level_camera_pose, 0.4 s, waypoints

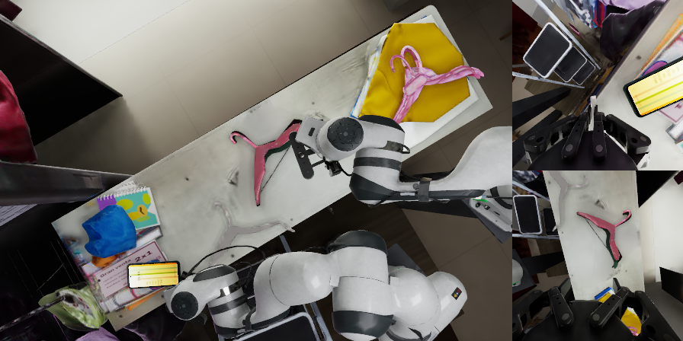R 181 1234 109, 1 100 0, -35 0 94, 90. L -169 1439 -286, 1 100 -2, -91 2 41, 9. Camera 1472, 0 100 4, 100 0 0
R545809277501600500465500594090 L458860178501600498409502541009

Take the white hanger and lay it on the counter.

R545808277500600500465500594090 L455863178500600500409500541031
